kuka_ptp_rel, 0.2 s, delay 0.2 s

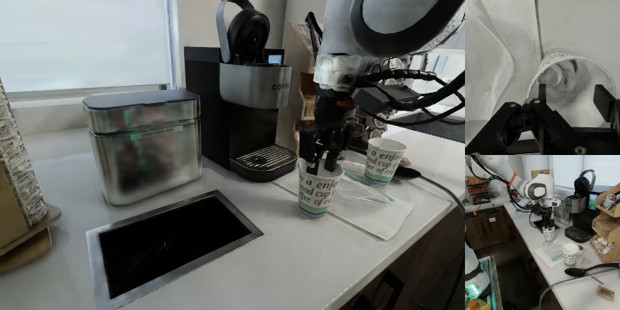R joints -1 1 10 -133 0 135 9, 505 77 108, 0 1 -100, 1 100 1, 55. Camera 261 474 334, 74 -53 -42, -57 -82 3

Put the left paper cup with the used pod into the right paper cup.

PTP_REL {A1 -0.01, A2 0.45, A3 0.00, A4 -0.21, A5 -0.13, A6 0.65, A7 0.07}
GRIP(55.2)
